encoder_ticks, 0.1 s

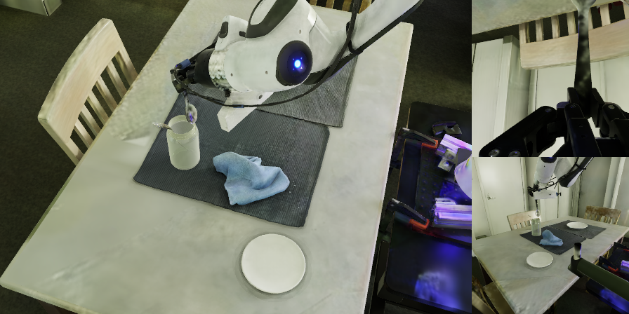R joints 14 14 3 -116 -89 146 111, 704 139 297, 76 -34 -56, 40 92 -2, 17. Camera 344 826 977, 20 -59 -78, -95 -33 0
2209,2212,2084,734,1040,3707,3306,17

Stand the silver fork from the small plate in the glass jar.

2220,2244,2076,765,954,3694,3388,0
